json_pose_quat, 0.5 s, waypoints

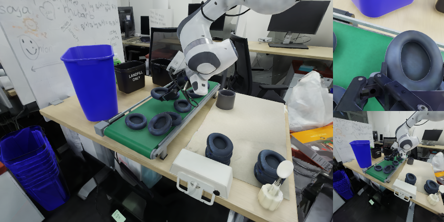R 765 131 134, 66 38 -64, 61 -78 17, 78. Camera 180 481 465, 72 -45 -53, -53 -85 0
{"arm": {"position": [0.765, 0.131, 0.134], "rotation": [0.063, -0.845, -0.327, -0.417], "gripper": 0.078}}

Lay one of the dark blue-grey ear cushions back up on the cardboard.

{"arm": {"position": [0.729, 0.017, 0.167], "rotation": [-0.142, -0.692, -0.544, -0.453], "gripper": 0.055}}
